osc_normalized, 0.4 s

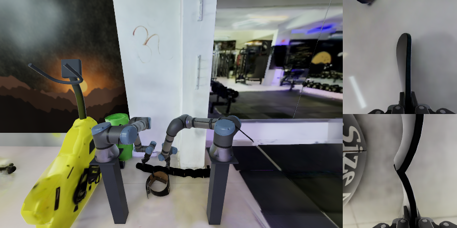R 492 -1 83, -11 -12 -99, 98 -15 -9, 9. L 568 321 80, -15 46 -88, 76 -51 -40, 10. Camera -740 -78 1212, 94 2 -34, 2 -100 -2

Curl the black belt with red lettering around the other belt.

[-0.013, 0.025, 0.026, 0.000, -0.011, 0.001, 1.00, -0.055, 0.032, 0.031, 0.003, -0.020, 0.054, 1.00]
